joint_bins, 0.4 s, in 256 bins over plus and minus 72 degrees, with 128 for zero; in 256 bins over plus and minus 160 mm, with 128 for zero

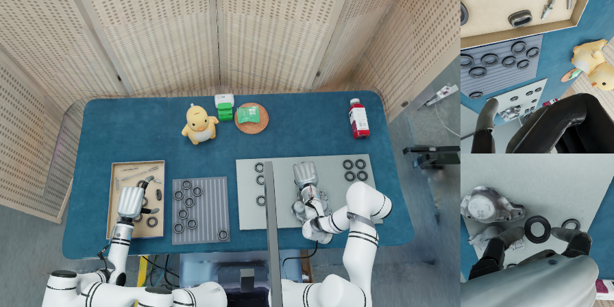R joints 67 -79 -5 -114 -8 82 -53, 410 -246 102, 2 -21 -98, 100 9 0, 37, tips 23 97 117, 18 128 142, -2 80 88, -16 86 79, -35 85 78. L joints -13 -69 -3 -95 87 81 5, 360 317 178, 40 -61 -68, 90 12 42, 102, tips -9 63 143, -4 154 153, 10 74 84, 22 85 73, 39 88 65. Camera 58 49 1342, 36 -2 -93, -4 -100 0

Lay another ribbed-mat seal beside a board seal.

109 135 128 128 137 136 139 82 128 128 128 128 128 128 128 128 128 128 128 128 128 128 128 128 128 128 128 128 128 128 255 128 128 128 128 128 128 128 128 128 128 128 128 128 128 128
